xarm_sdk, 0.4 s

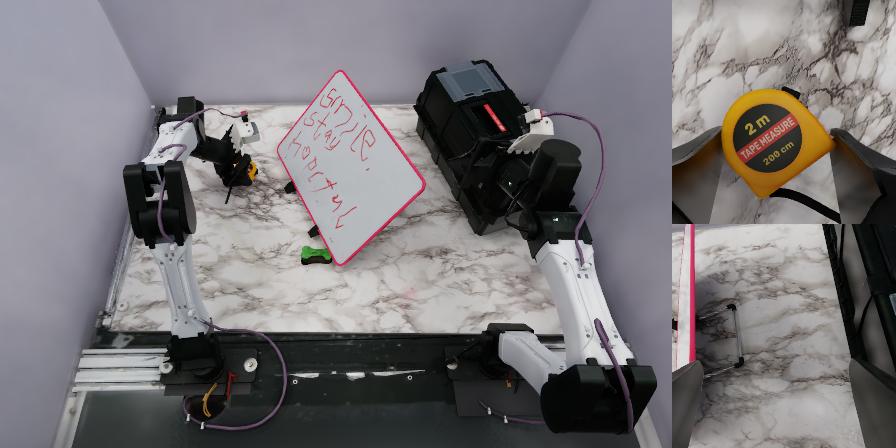R 329 -249 282, 91 31 -26, 22 -92 -32, 92. L 478 261 73, 25 -68 -69, -93 -36 1, 68. Camera -202 35 946, 51 -1 -86, -1 -100 0
right.set_servo_cartesian([329.4, -249.4, 281.9, -129.6, -65.7, -34.2])
right.set_gripper_position(850)
left.set_servo_cartesian([478.3, 261.3, 73.2, 178.9, -46.4, -68.3])
left.set_gripper_position(626)

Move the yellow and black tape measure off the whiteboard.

right.set_servo_cartesian([329.4, -249.4, 282.0, -129.6, -65.7, -34.2])
left.set_servo_cartesian([322.2, 225.5, 90.7, 179.3, -48.9, -87.9])
left.set_gripper_position(247)
